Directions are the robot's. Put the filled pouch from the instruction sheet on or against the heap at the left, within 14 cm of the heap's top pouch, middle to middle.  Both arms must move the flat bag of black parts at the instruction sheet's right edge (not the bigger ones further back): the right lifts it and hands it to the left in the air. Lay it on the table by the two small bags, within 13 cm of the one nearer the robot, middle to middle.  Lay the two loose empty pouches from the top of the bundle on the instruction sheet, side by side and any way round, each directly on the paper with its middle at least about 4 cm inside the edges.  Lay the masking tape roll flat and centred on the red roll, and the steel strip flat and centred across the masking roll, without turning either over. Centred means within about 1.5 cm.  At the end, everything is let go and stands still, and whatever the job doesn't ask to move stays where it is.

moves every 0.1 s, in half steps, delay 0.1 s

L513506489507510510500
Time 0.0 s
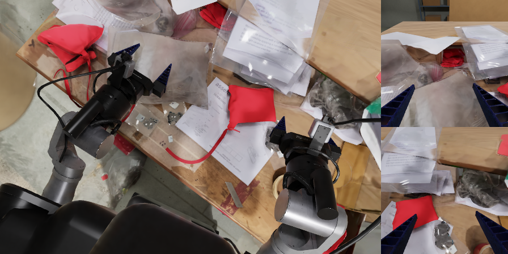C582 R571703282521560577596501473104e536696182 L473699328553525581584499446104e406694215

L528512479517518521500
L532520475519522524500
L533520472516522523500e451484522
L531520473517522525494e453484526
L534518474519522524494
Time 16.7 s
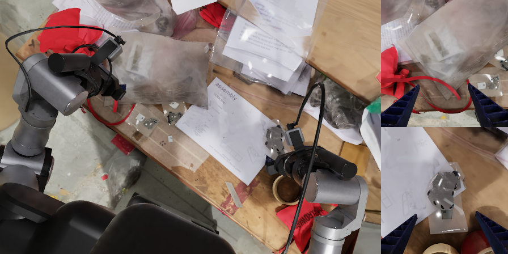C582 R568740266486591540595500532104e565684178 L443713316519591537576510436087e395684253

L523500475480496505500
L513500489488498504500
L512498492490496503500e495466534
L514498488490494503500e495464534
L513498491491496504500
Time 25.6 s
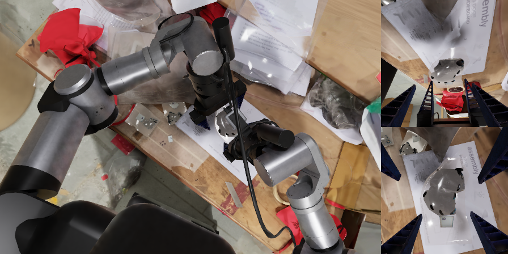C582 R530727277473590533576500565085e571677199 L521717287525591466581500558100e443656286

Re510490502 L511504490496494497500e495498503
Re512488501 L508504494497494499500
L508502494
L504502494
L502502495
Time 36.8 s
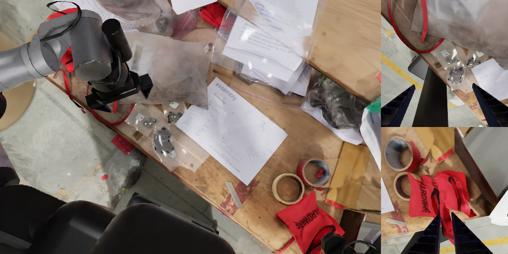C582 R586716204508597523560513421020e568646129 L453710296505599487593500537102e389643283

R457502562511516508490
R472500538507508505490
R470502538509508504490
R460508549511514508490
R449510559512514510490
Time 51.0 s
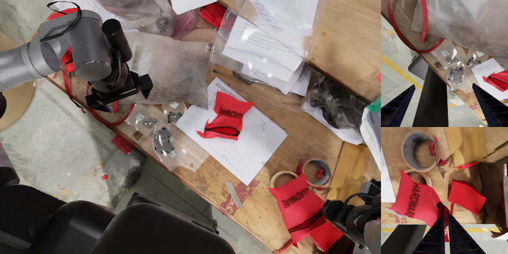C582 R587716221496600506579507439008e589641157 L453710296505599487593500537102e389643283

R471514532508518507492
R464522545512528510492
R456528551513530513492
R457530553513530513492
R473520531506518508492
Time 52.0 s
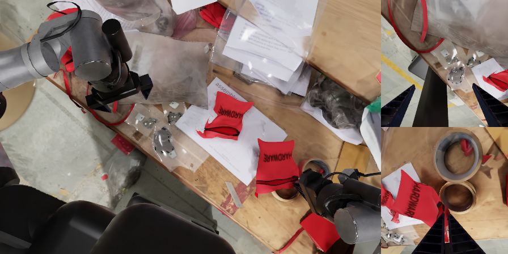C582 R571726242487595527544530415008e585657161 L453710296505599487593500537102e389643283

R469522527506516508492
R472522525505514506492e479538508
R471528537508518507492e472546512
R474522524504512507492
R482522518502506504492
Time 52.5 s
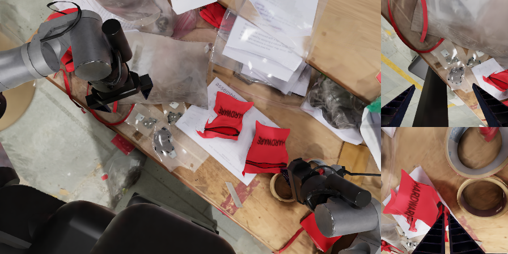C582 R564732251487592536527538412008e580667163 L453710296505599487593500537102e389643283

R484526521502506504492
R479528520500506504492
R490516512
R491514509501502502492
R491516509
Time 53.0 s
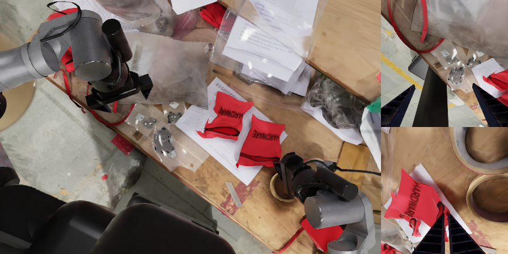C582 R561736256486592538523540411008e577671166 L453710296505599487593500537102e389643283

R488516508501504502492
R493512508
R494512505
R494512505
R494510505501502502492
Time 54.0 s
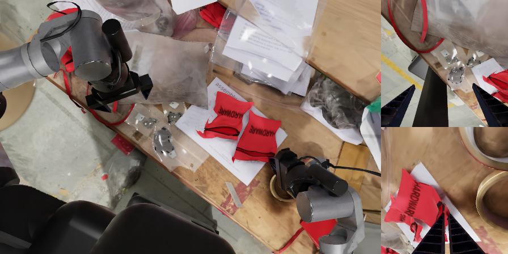C582 R558740259487591540520542411008e574675168 L453710296505599487593500537102e389643283

hold
hold
R499502498500502500519
R499502498500502500519
R499502498500500500515
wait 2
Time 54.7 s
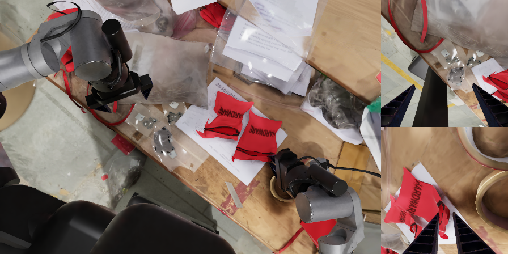C582 R558741259487591540519542411025e575674167 L453710296505599487593500537102e389643283

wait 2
R503472487
R505446475
R511454477502486495500
R506476481500474491500
R505490484498468487500
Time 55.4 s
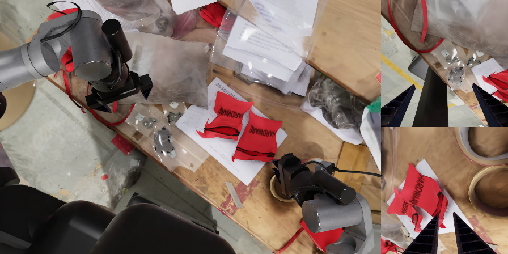C582 R559734254486591539526541413026e577670164 L453710296505599487593500537102e389643283

R503492487499466485500
R501496484499464485500
R500498482500464487500
R500500482498464487500
R500500482498464487500e507492505
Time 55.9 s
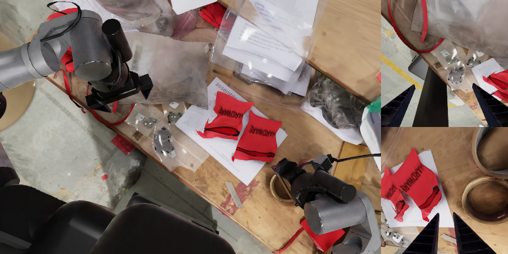C582 R559733250486593534557535426026e581665165 L453710296505599487593500537102e389643283

R503500483500464487500e504494504
R503502483500464487500
R504502480499464485500
R503500483499464485500
R503502483499464485500
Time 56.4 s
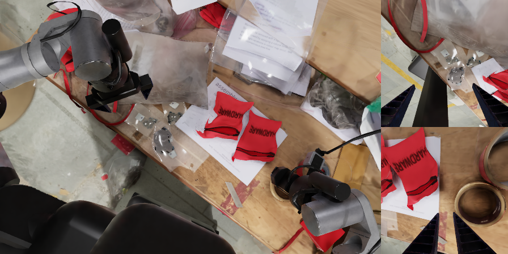C582 R560733245487595528582527450026e583662166 L453710296505599487593500537102e389643283

R503502483499464485500
R502502481498464487500
R503500483498464487500
R504502480499464485505
R504502480499462485505
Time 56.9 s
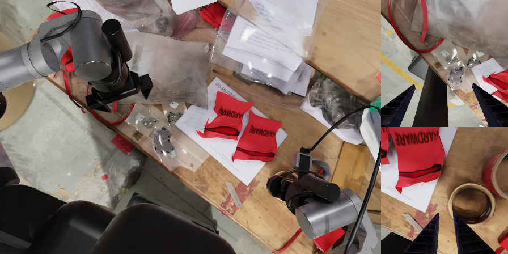C582 R560734241490597524597515480027e586659167 L453710296505599487593500537102e389643283

R502502481498466487500
R504500487499474489500
R503500487500478491500
R502500495500488496500
R502500495500488496500e498504496
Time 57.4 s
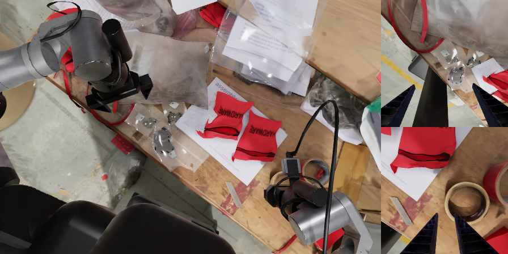C582 R561734237494598521600505505030e587656166 L453710296505599487593500537102e389643283

R503502492501482493500
R502500490500480491500
R502500490499482494500
R502500495498492496500
hold
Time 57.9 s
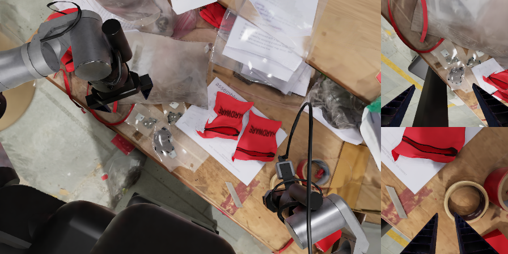C582 R561735235496598520598500519030e587656166 L453710296505599487593500537102e389643283

hold
hold
hold
R498516505502498499500
R497528508
R496532506
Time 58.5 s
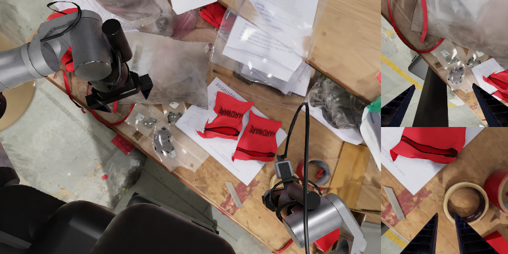C582 R561737236496598521598499520030e587657166 L453710296505599487593500537102e389643283

R498524505
R499520503
R501518502
R500516500
R500514500
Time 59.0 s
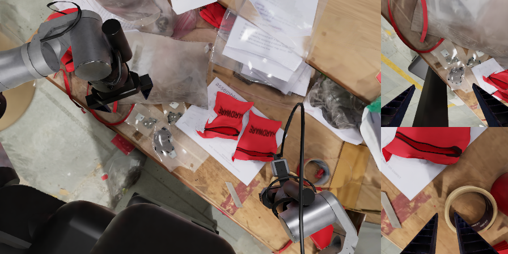C582 R560742237496598521598500520030e585661167 L453710296505599487593500537102e389643283

R500510500
R502510499
R502512499
R502512499
R499508498500498500469
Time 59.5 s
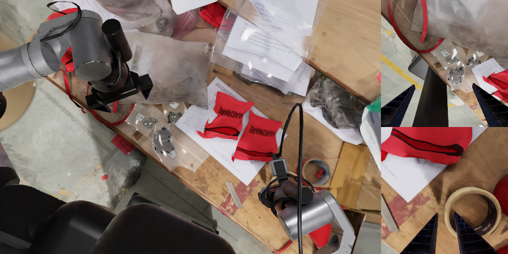C582 R560745237496598521598500520030e584662167 L453710296505599487593500537102e389643283

R500504500500498500469
R502502499500500500482
R502500499500502500492
R502500499500502500492
R502502499500500500492
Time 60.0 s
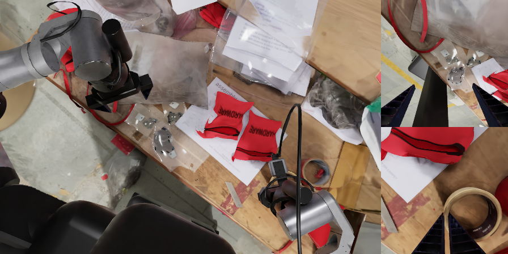C582 R560745237496598521598500520008e584662167 L453710296505599487593500537102e389643283

hold
hold
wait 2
R502460499
R502420499
R516404514
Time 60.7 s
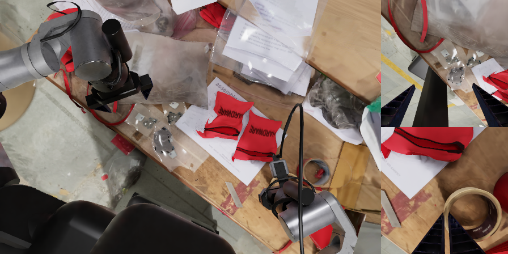C582 R560740236496598520598500520008e585660167 L453710296505599487593500537102e389643283

R530412521
R552448528
R565480532
R568496529
R547496521
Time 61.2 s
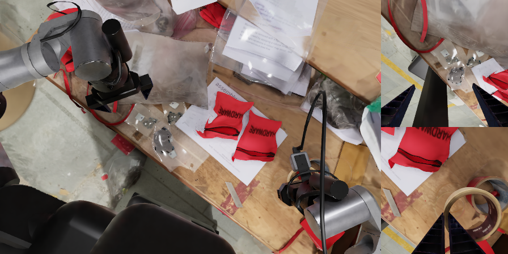C582 R569727240496598520598500522008e590651169 L453710296505599487593500537102e389643283

R536502518e497510508
R533506517e497512508
R535506516
R528504515
R520504513
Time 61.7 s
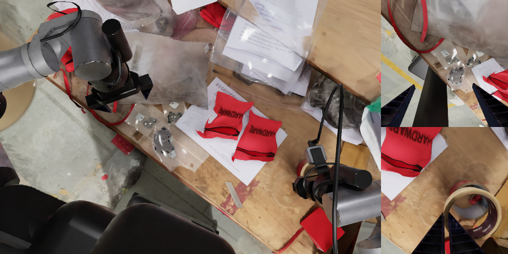C582 R579728245496598520598499521008e590651171 L453710296505599487593500537102e389643283

R513504507
R504508503
R501510502
R501510502
R500510500
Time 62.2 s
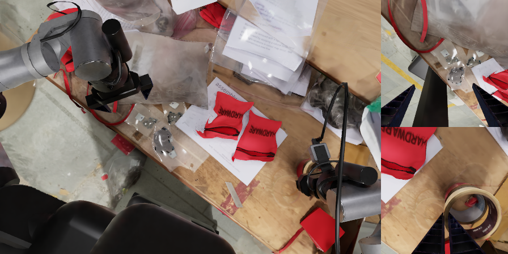C582 R582730246496598521598500521008e589652172 L453710296505599487593500537102e389643283

R500512500
R500512500
R500508500
hold
hold
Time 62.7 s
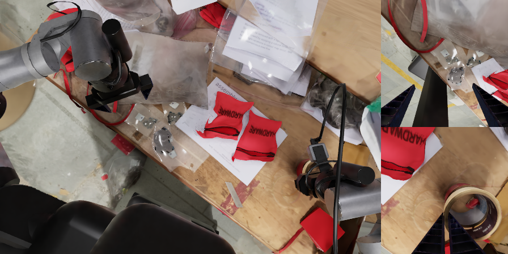C582 R582732247496598521598500521008e589654172 L453710296505599487593500537102e389643283

hold
R500500500500500500519
R500500500500500500519
R500500500500500500514
hold
hold
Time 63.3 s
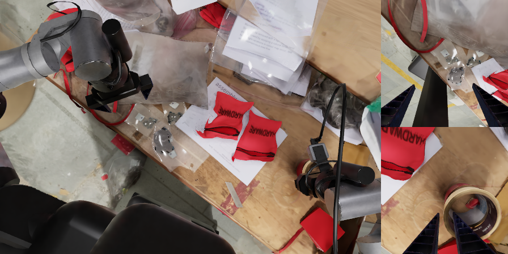C582 R582732247496598521598499521025e589653172 L453710296505599487593500537102e389643283

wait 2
R492470497
R485438496
R462456495
R439494490
R425514479
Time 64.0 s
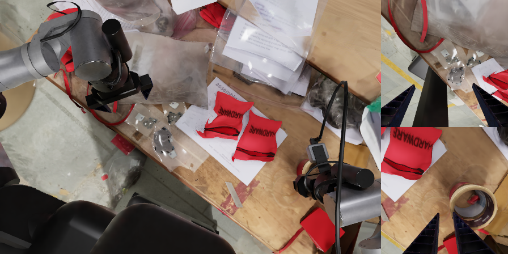C582 R577725246497598521598499519025e590651172 L453710296505599487593500537102e389643283

R453508488
R456508488
R444512486
R425516479
R453510486
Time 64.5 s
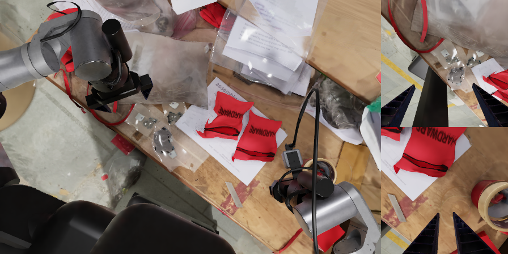C582 R562728242497598521598499519025e588656172 L453710296505599487593500537102e389643283

R453510486
R444512486
R426516481
R454508489
R453510488498496501500
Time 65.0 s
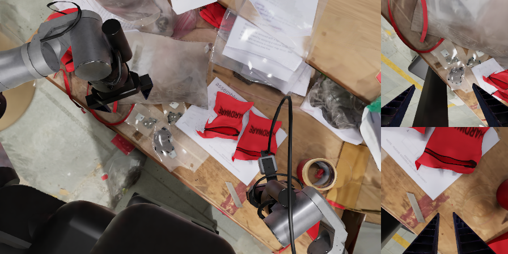C582 R550732239497598521598499520025e585663173 L453710296505599487593500537102e389643283

R451514487496496497500
R442516482496492500500
R466508490497494499500e501502524
R475508490490490498500e505494542
R478510491487482496500
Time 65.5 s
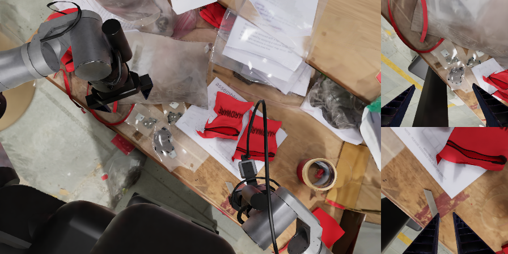C582 R538735235496598517597499524025e581669179 L453710296505599487593500537102e389643283

R479512490487484496500
R487508493489490496500
R490506494492490497500e509482540
R491508496492490497500e513474543
R496506496491490496500
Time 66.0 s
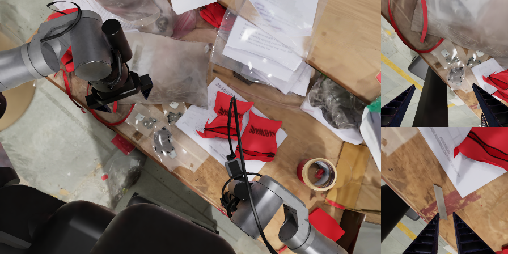C582 R534738233498600507594500535025e580669189 L453710296505599487593500537102e389643283

R494506496492492497500
R493506495495492498500
R493506495495494498500e505480533
R493504495494494496500e508474538
R503502501496496497500
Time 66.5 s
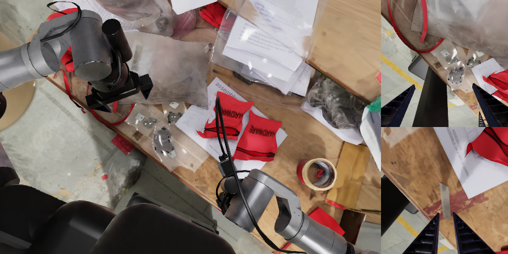C582 R531739232499600501591500541025e581666196 L453710296505599487593500537102e389643283

hold
hold
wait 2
R500502500
R499508503
R499512503500498500500
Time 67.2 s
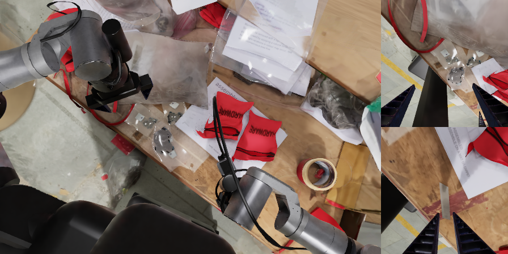C582 R531740232500600500591500542025e581665198 L453710296505599487593500537102e389643283

R497512499e504486513
R497512499e506484517
R503508501
R500508500
R498510501
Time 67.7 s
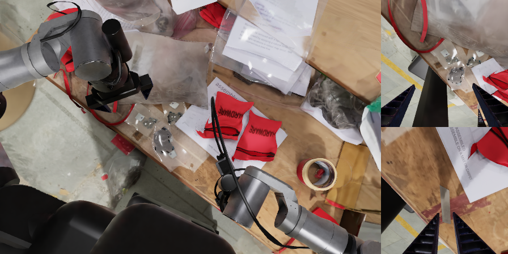C582 R531742232500600500590500543025e581663201 L453710296505599487593500537102e389643283

R498512501
R497512499500498500500e500494509
R497512499e501492511
R501508502
R502508499
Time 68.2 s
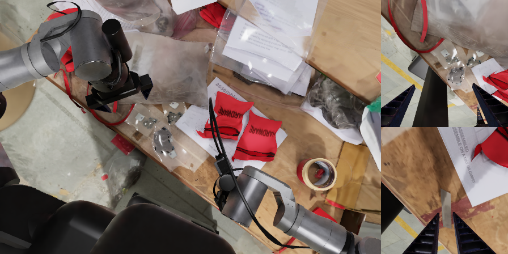C582 R531745232500600500590500544025e581663202 L453710296505599487593500537102e389643283

R500510500
R499512498
R499510498
R499508498
R497508499
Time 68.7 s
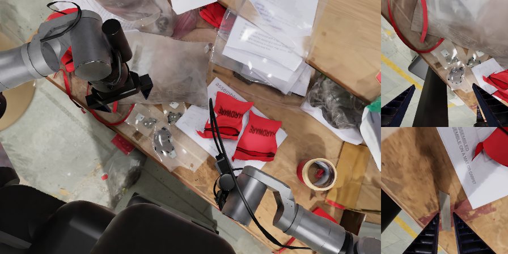C582 R531747233500600500590500544025e581663202 L453710296505599487593500537102e389643283

R497508499
R499506498
R499506498
R499506498
R500500500
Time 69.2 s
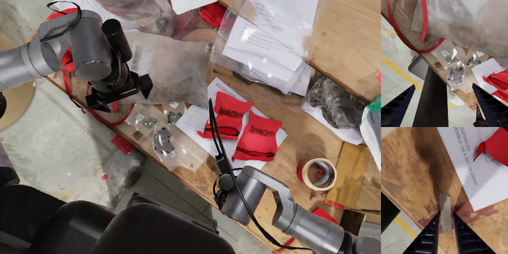C582 R531748233500600500590500544025e581664202 L453710296505599487593500537102e389643283

hold
R500498500
hold
R500498500500500500488
R500500500500500500488
R500500500500500500492
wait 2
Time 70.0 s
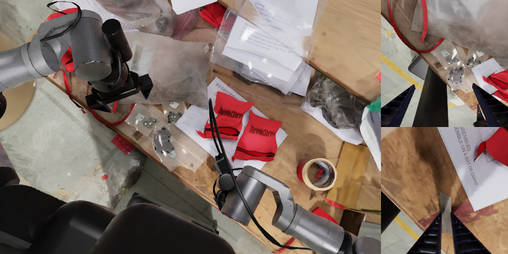C582 R531748232500600500590500544017e581663202 L453710296505599487593500537102e389643283

hold
R500488500500500500506
R500476500
R499466503
R499462503
R499476503
R499492503
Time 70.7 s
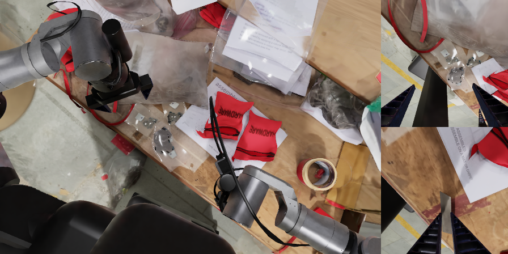C582 R531742232500600499590500544017e582661202 L453710296505599487593500537102e389643283

hold
hold
R526486507
R552472514
R565466523
R539480516
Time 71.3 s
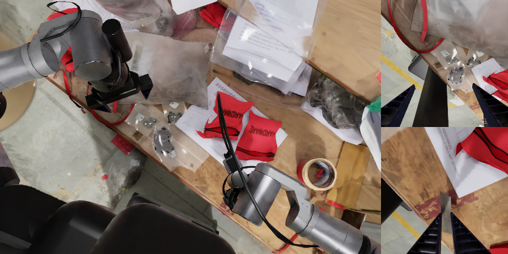C582 R538737234500600499590501544017e585656200 L453710296505599487593500537103e389643283

R541480515
R552474514
R568468524
R541480515
R542480517
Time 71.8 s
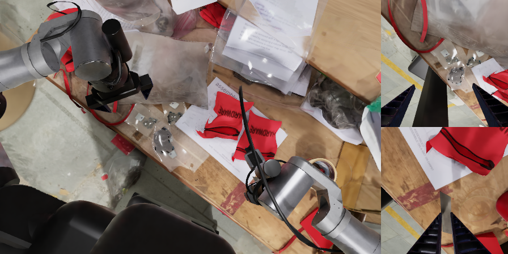C582 R550731237500600499590500544017e590646195 L453710296505599487593500537103e389643283

R553474516
R568468524
R543480514
R544488516502506499500
R558488518500506500500
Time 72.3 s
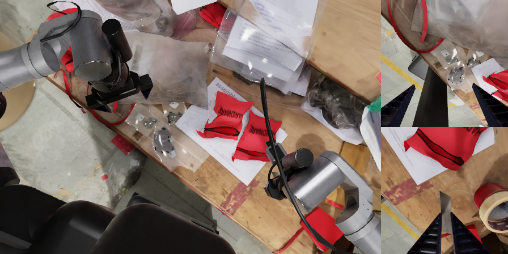C582 R562725241500600499590500544017e593640192 L453710296505599487593500537103e389643283

R574484523502510499500
R546490515502508499500
R546496515500510500500
R558500518500510500500
R572500522502514499500
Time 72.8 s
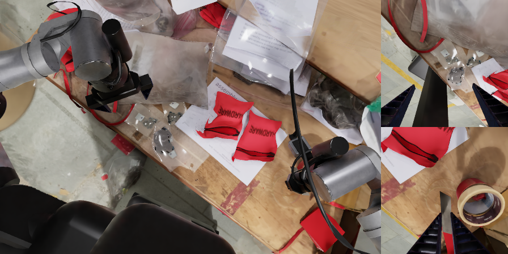C582 R576723245500600499593501538017e594636190 L453710296505599487593500537103e389643283

R547500514500510500500
R540504513500510500500
R538508512500508500500
R537508511500508500500
R527506509
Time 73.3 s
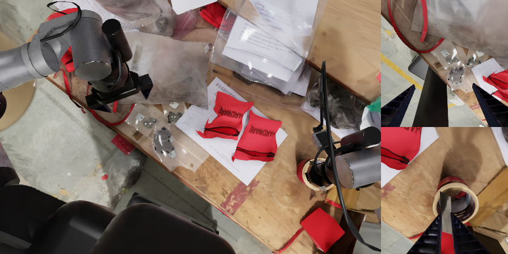C582 R588724248500600499595500530017e593637190 L453710296505599487593500537103e389643283

R522506509503504501500e498514501
R515504508e498514501
R509510500
R504512500
R502514499
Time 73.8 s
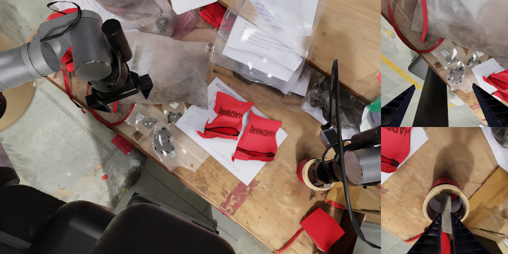C582 R592725249499600500596500528017e593639191 L453710296505599487593500537103e389643283

R502514499
R501516497
R501516497
R501512497
R501506497
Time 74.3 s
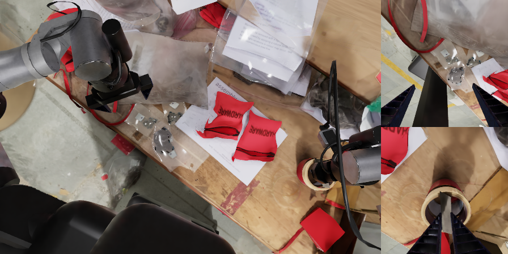C582 R592728250499600501596500528017e593640191 L453710296505599487593500537103e389643283

R501504497
R501504497
R502504499
R502504499
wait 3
R500500500500502500514
R500500500500502500511
R500500500500500500507
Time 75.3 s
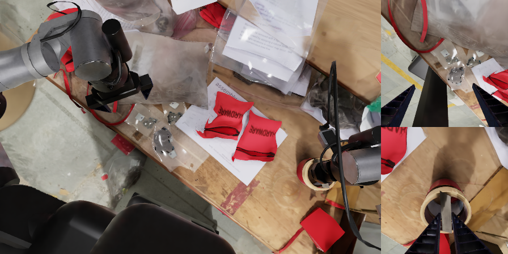C582 R592728249500600500596500528021e593640191 L453710296505599487593500537103e389643283

hold
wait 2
R499476498
R499452498
R487430488
R475424472
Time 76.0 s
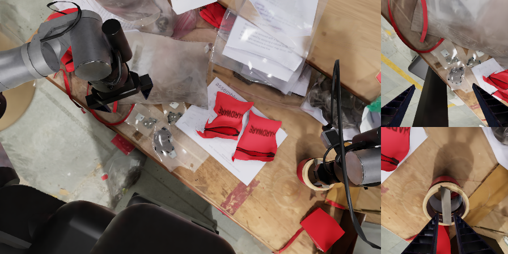C582 R592723248499600500596501527028e593637189 L453710296505599487593500537103e389643283

R467422461
R464424455
R477456471
R492486493
hold
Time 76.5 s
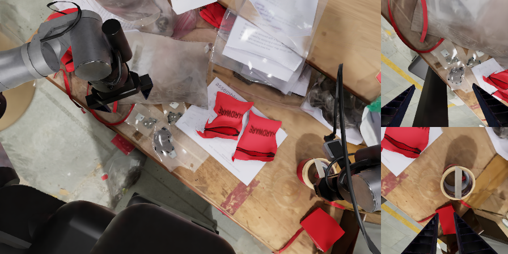C582 R586707240500600500596500527028e595626181 L453710296505599487593500537103e389643283

hold
hold
hold
hold
hold
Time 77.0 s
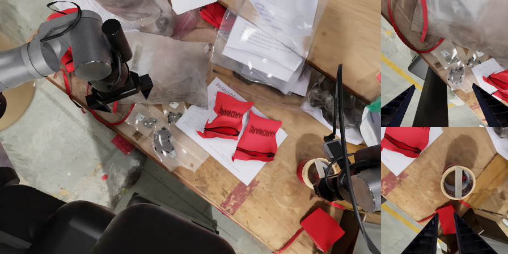C582 R586707240500600500596500527028e595626181 L453710296505599487593500537103e389643283

hold
hold
hold
hold
hold
